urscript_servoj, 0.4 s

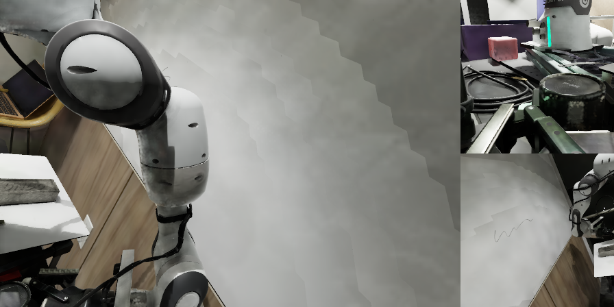R joints -23 69 -14 -82 2 61 -12, 245 -206 46, -86 51 1, 51 86 0, 61. Camera 138 -462 499, 83 49 -25, 54 -65 54
servoj([-0.4099, 1.2110, -0.2419, -1.4326, 0.0339, 1.0653, -0.2041])
rq_move(78)

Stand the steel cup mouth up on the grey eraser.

servoj([-0.4123, 1.2198, -0.2429, -1.4200, 0.0268, 1.0654, -0.2143])
rq_move(195)
